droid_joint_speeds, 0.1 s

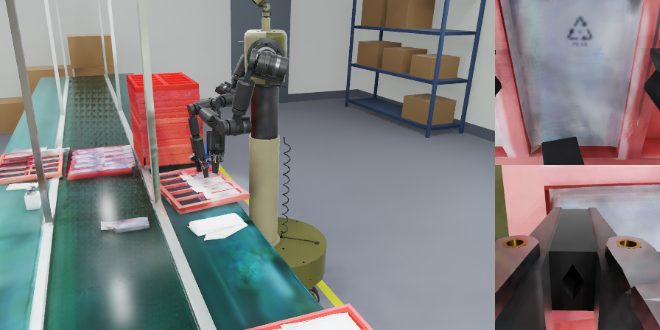R joints -63 102 28 -70 25 78 -57, 308 58 48, 1 28 -96, 88 46 15, 0. L joints -105 -106 148 -75 -12 97 -91, 368 86 37, -12 -6 -99, 50 -86 -1, 74. Torso joints 247. Base. Camera 80 2164 849, 3 -94 -34, -100 -3 0

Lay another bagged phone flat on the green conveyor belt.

[-0.04, -0.06, 0.00, -0.04, -0.03, -0.04, 0.00, 1.00, 0.02, 0.02, 0.00, -0.05, 0.00, 0.01, 0.00, 0.02, 0.000, 0.000, 0.000, 0.00]
